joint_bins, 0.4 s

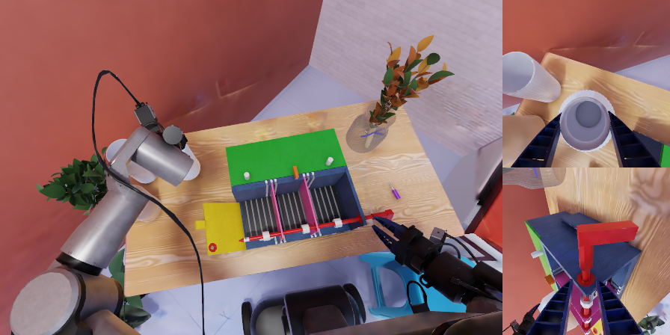R joints 51 -26 2 -142 -53 28 -25, 238 -205 163, 76 30 -58, -61 1 -79, 31. L joints -71 70 -65 -84 55 62 28, 582 361 262, 58 21 -79, 35 -94 0, 57. Camera 199 138 895, 37 -2 -93, -19 -98 -5

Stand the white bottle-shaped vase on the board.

128 128 128 128 128 128 128 80 89 162 153 73 193 144 194 42
